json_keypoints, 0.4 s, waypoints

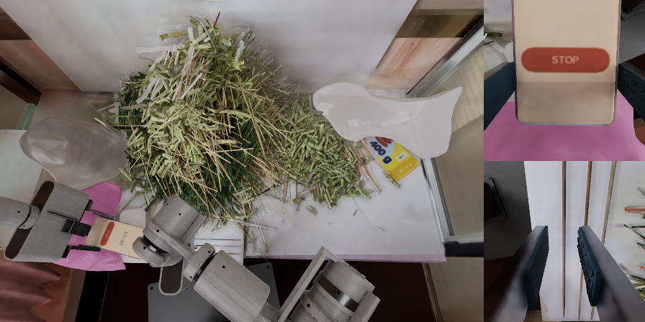R 362 -39 39, 0 0 -100, 98 -19 0, 22. L 451 180 112, -13 -26 -96, -91 41 1, 76. Base. Camera 331 -198 776, 35 -3 -94, -17 -99 -3
{"right": {"points": [362.7, -38.4, 159.1, 341.7, -34.7, 39.2, 382.7, -42.6, 39.0]}, "left": {"points": [466.1, 211.1, 226.4, 407.2, 199.0, 112.1, 494.7, 160.1, 111.2]}, "base": [0.0, 0.0, 0.000]}

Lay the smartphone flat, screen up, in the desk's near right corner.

{"right": {"points": [363.6, -37.4, 183.8, 309.9, -27.6, 64.0, 416.4, -48.3, 63.7]}, "left": {"points": [466.1, 211.1, 226.7, 412.5, 196.5, 112.2, 489.4, 162.3, 111.6]}}
